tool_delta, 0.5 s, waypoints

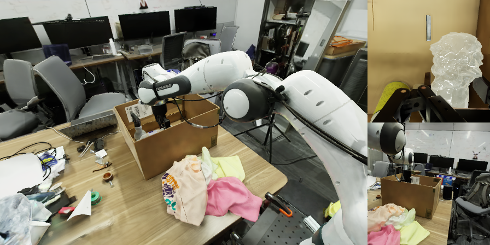R -139 585 742, 6 100 -6, 52 -8 -85, 56. Camera 754, -4 58 81, 100 6 0

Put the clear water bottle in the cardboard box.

R496491607500500500461
